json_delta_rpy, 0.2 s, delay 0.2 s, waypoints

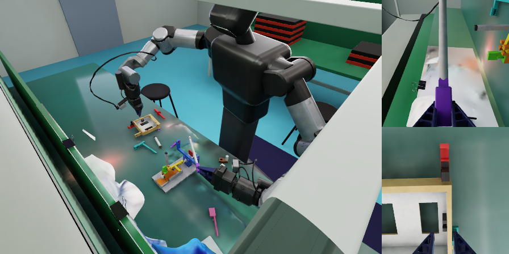R 403 -422 93, 3 -3 -100, 11 -99 4, 21. L 352 196 203, 43 -90 0, 0 0 -100, 16. Camera 644 618 871, -39 -65 -65, -86 51 0

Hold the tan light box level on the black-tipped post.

{"right": {"position": {"x": 2.0, "y": -5.5, "z": -7.4}, "rotation": {"roll": 0.3, "pitch": 1.8, "yaw": -0.3}, "grip": 0.21}, "left": {"position": {"x": 0.0, "y": -0.2, "z": 0.0}, "rotation": {"roll": 0.2, "pitch": 0.1, "yaw": -0.3}, "grip": 0.00}}
